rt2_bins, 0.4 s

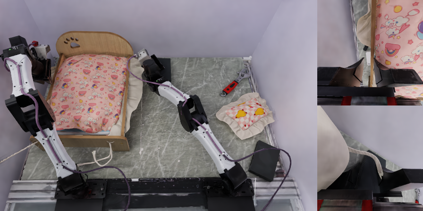R 661 -2 34, 96 2 -28, 18 -81 56, 53. L 454 498 155, 42 -1 -91, -1 -100 0, 31. Camera -173 19 969, 52 -3 -86, -2 -100 3

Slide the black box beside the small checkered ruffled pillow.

0 128 119 123 128 140 128 101 128 128 129 127 127 127 165
